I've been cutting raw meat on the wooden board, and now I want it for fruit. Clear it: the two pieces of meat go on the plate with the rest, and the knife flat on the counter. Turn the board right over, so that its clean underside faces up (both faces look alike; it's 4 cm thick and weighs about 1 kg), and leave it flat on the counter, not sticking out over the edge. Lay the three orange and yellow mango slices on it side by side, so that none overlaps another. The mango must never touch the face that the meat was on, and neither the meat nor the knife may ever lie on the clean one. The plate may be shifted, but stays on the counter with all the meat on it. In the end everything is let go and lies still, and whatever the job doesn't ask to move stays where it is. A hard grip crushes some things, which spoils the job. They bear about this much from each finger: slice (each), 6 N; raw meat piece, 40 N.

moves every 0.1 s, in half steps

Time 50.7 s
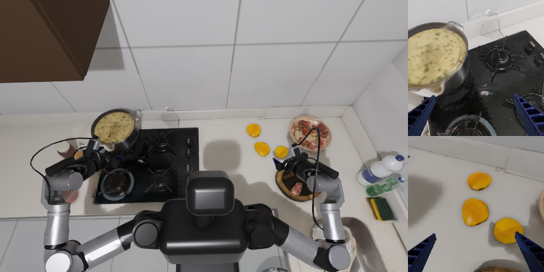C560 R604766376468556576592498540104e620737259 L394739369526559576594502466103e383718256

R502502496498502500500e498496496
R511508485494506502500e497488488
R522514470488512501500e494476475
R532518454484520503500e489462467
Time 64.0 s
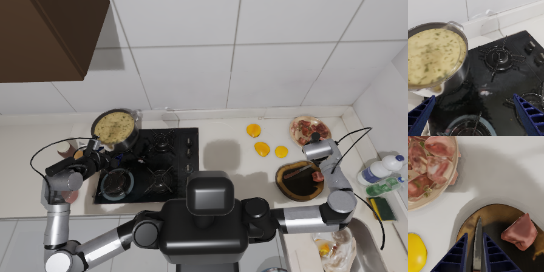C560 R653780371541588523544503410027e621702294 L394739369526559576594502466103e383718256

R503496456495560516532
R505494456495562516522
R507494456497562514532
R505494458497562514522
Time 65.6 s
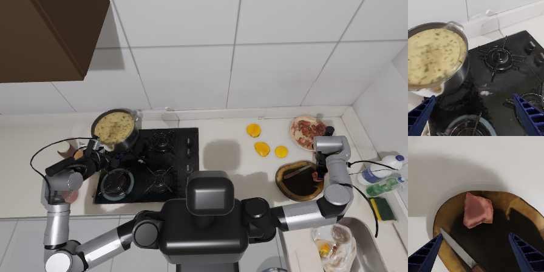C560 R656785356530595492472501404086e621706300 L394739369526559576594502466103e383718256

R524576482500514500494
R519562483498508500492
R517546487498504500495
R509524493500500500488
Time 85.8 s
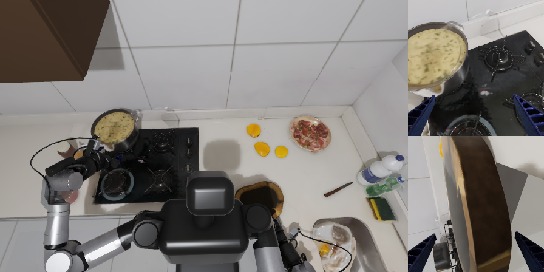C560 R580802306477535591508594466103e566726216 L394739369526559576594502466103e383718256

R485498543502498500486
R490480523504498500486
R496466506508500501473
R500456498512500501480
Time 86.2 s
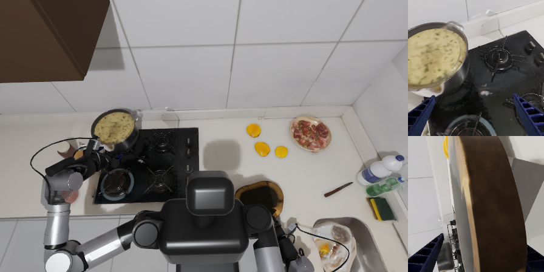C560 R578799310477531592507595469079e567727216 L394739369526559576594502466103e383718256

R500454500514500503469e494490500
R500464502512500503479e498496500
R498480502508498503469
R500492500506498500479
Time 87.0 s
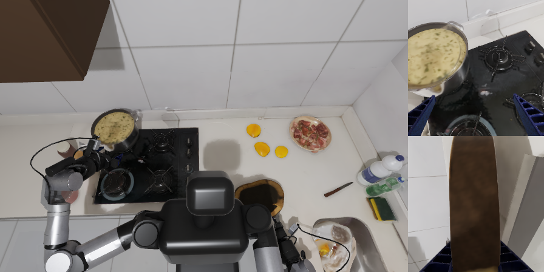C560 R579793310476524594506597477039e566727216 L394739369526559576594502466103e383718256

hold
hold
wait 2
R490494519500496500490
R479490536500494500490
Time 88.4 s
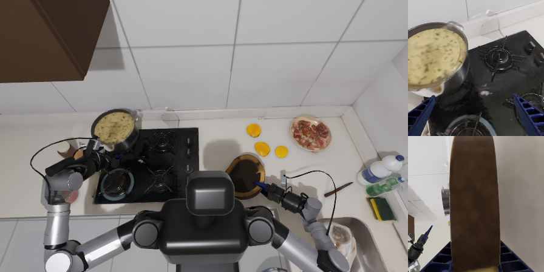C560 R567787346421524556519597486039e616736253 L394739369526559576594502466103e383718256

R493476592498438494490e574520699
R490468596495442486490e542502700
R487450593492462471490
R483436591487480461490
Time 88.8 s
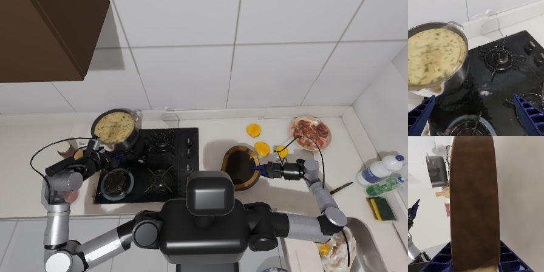C560 R564781363411539524537592487039e625733287 L394739369526559576594502466103e383718256

R480424577479498456490
R479420563472510454490
R480426549463522459490
R483432541462528469490
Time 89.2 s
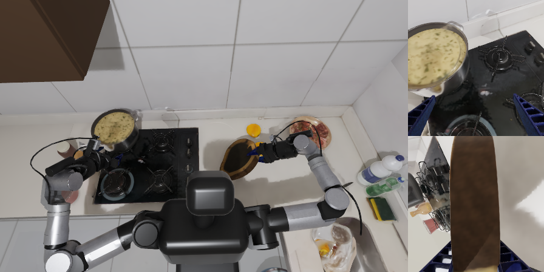C560 R561768373430569517559570460039e623716302 L394739369526559576594502466103e383718256

R490454529477520482490
R490458529477530490490
R494458530461548489490
R491458531459554491490
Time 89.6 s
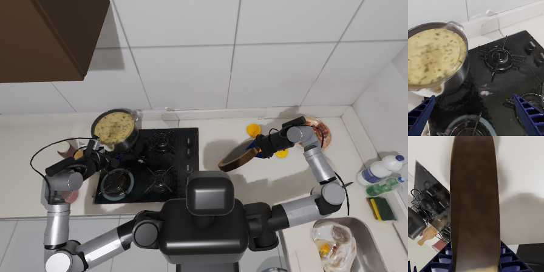C560 R559761377442580514550549428039e621716310 L394739369526559576594502466103e383718256

R489460531462554493490
R494472526462558493490
R494476524464560493490
R496482520466562495490
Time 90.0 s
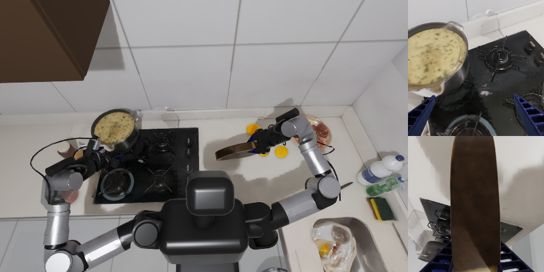C560 R558757380452587511515520403039e618715316 L394739369526559576594502466103e383718256

R494486520468562497490
R495492518468564501490
R495494516469564506490
R497496516471564510490
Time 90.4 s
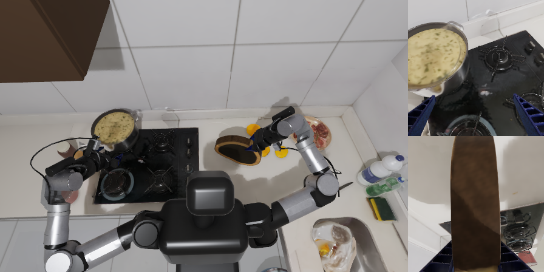C560 R557757382456589509470494405039e617714318 L394739369526559576594502466103e383718256

R499496516473564512490
R499502514473566514490
R499506514471564516490
R499510514471564518490
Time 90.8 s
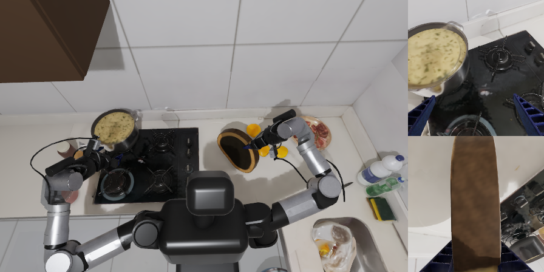C560 R556759383452587510432470433039e618713315 L394739369526559576594502466103e383718256

R497512514470564520490
R497518512470562522490
R495524514468560526490
R495532516467556532490e512514481
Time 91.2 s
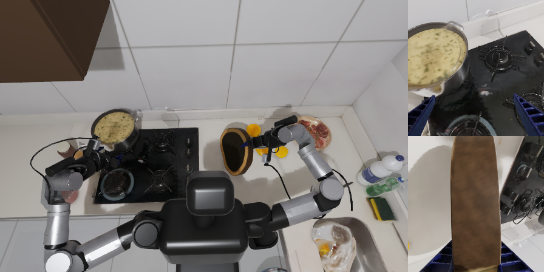C560 R554765384443581512419446477039e620713311 L394739369526559576594502466103e383718256

R493540517469554538490
R488552521476544548490
R484562523481534557490
R488574521488522553490
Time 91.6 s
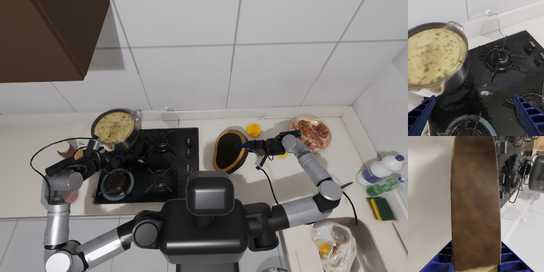C560 R550776387421559516441420507039e622721308 L394739369526559576594502466103e383718256

R486570523496512548490
R488548521501508536490
R492528521504508524490
R499506516503504512516
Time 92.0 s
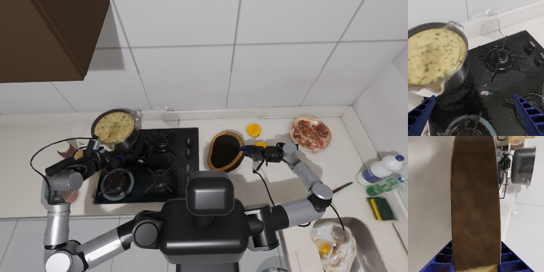C560 R547787389411540520461409509039e621736309 L394739369526559576594502466103e383718256

R501496510502502504515
R505492508502502500529
R509500507500502500518
R512520505497502484526
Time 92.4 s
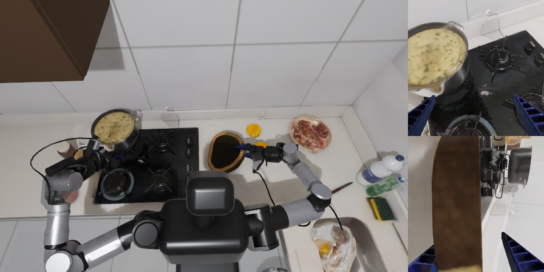C560 R547787389411541520461409510072e621737310 L394739369526559576594502466103e383718256

R512540503494502469518
R518538497495500467519
R527534494496500474510
R539522495499502484505
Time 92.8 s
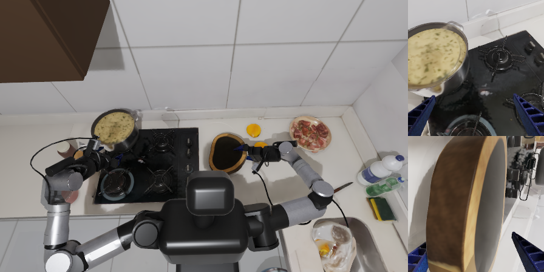C560 R551794388420557517444418513095e621732311 L394739369526559576594502466103e383718256

R541514495500502494500
R544508496
R546502496
R548500498
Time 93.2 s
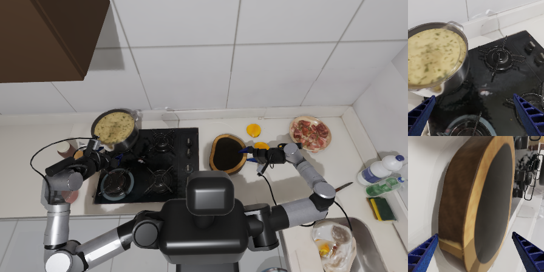C560 R558795386420558517444418513096e622731308 L394739369526559576594502466103e383718256

R546500498
R530502500
R516506501
R510504503
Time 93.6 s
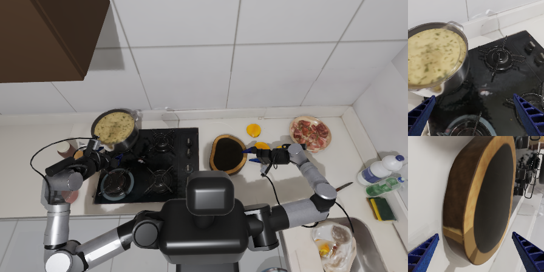C560 R562795385420558518444418513096e623730307 L394739369526559576594502466103e383718256

R508504503
R508504503
R508502503
R506502502
R504502500
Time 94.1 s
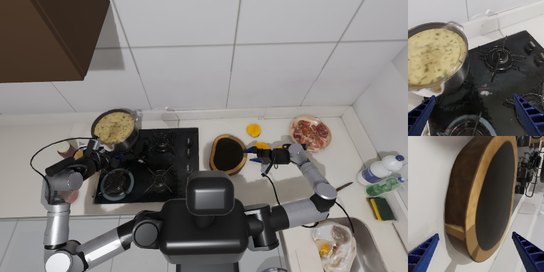C560 R562795386421558518443419513096e623729307 L394739369526559576594502466103e383718256

hold
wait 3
R504490500509496487500
R510478501520490476500
R514470501528482472500
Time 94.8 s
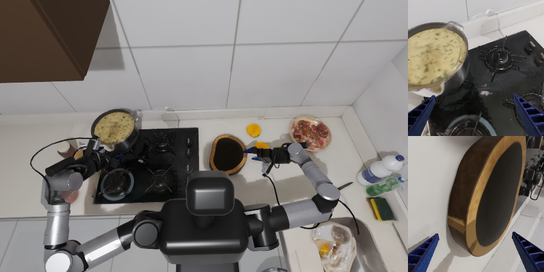C560 R565793385427565520434425503096e623724305 L394739369526559576594502466103e383718256

R516474501530478472500
R524478504531476468500
R526478504533472466500
R532480505535466465500
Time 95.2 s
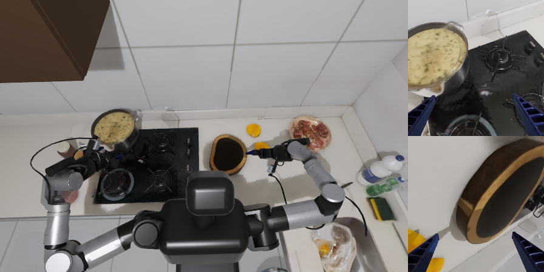C560 R570789386440576524421445473096e623716303 L394739369526559576594502466103e383718256

R536482505535462463500
R544484507535456459495
R549486510536450457495
R557490513536444453500
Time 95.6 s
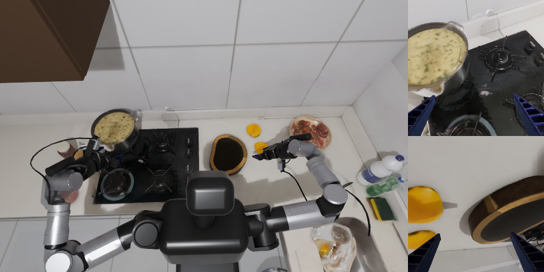C560 R578787387454585526423476441092e623712302 L394739369526559576594502466103e383718256

R563492513534440449500
R563494513530436448492
R563498515526434448492
R561502515522432450495
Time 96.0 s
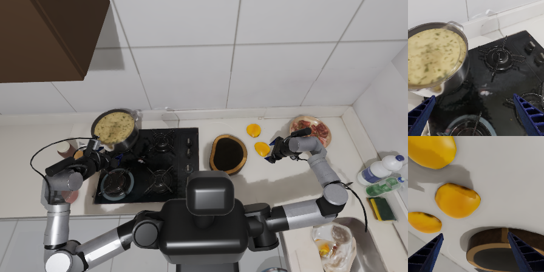C560 R594787389478593530466521408085e622713303 L394739369526559576594502466103e383718256

R557504515518430449500
R555504514512430449500e498530520
R553506514508428448500
R549508514504428450500
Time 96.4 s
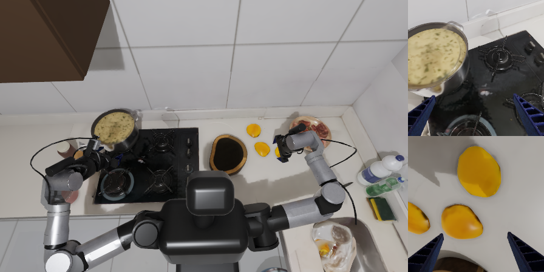C560 R607789391499595531528530409084e622717307 L394739369526559576594502466103e383718256

R547510512500428450500
R537512511494432451500
R533512509492434453500
R521510508491448465500
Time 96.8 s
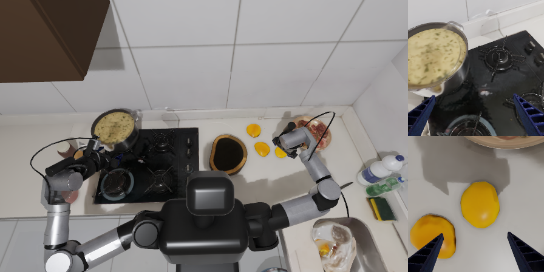C560 R615791393517593531575509434084e621721312 L394739369526559576594502466103e383718256

R518510505492462473500
R506506504497480488500
R498502500498494496500
Re500510502
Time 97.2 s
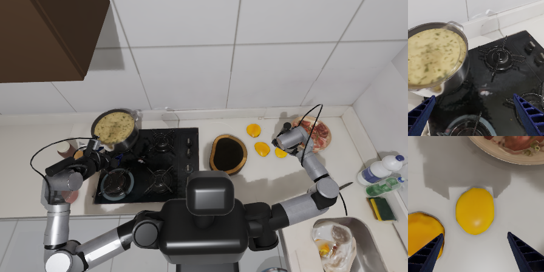C560 R617791394522593531583500444084e620722313 L394739369526559576594502466103e383718256

hold
R496502502
hold
hold
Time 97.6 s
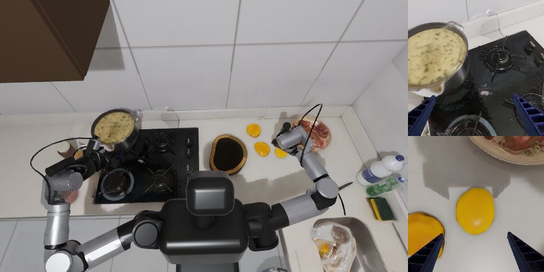C560 R617791394522593531583500444084e620723313 L394739369526559576594502466103e383718256

hold
hold
hold
hold
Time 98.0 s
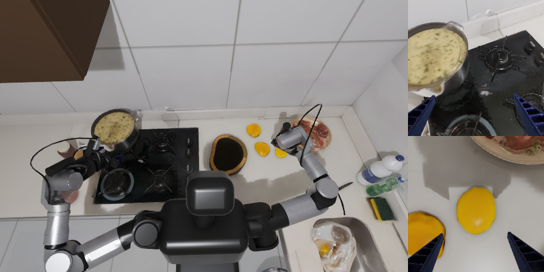C560 R617791394521593531583500444084e620723314 L394739369526559576594502466103e383718256

hold
R507524507
R515548515
R517560515
R517558515
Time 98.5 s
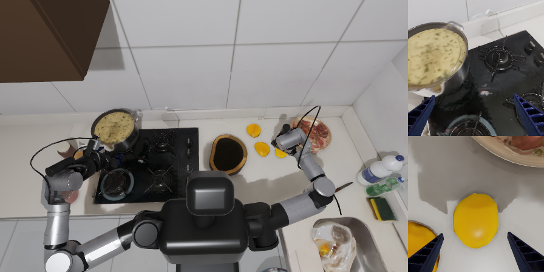C560 R619800397521592532583500444084e619727315 L394739369526559576594502466103e383718256

R513548513
R509540511
R506522506500500502495
R504510500500500502495
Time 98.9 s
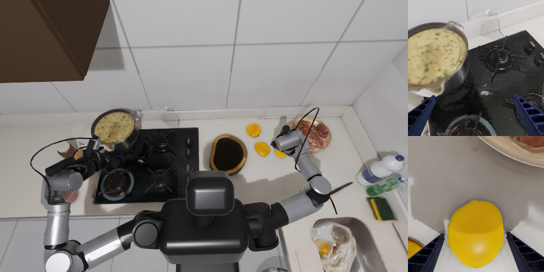C560 R620807399521593531583500444081e618731317 L394739369526559576594502466103e383718256

R502502498500502500495
R502498500500502500495
R500498500500500500495
R500498500500500500495
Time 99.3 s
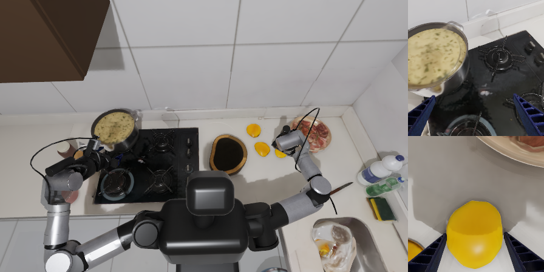C560 R621807399521593531583500444075e618731317 L394739369526559576594502466103e383718256

R500500500500500500495
R500500500500500500495
R500500500500500500495
R500500500500500500495
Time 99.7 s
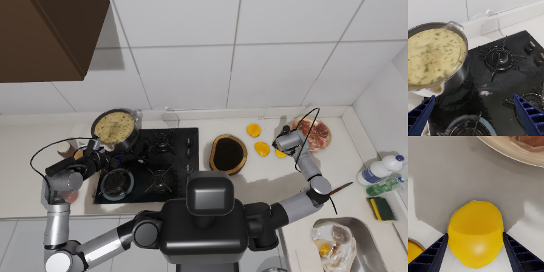C560 R621807399521593531583500444071e618731317 L394739369526559576594502466103e383718256

R500472500500500500495
R500444500500500500509
R490414503502498500500
R476404502502496500500
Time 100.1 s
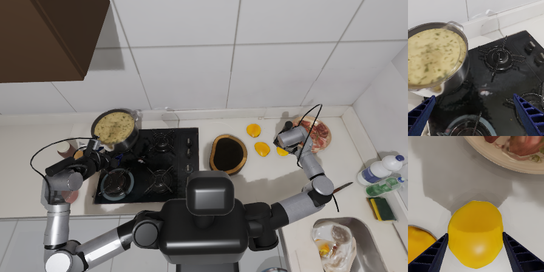C560 R620795398521593530583500444071e618727317 L394739369526559576594502466103e383718256

R436430497502486500500
R402460492502480500500
R377488484500476500500
R373494486500476500500e488524523
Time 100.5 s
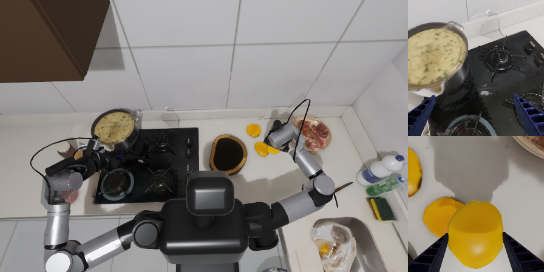C560 R600788396517593533589500455071e617725319 L394739369526559576594502466103e383718256

R371500486500474500500e481530533
R371498488502474500500
R371496486502474500500
R371498484500474500500
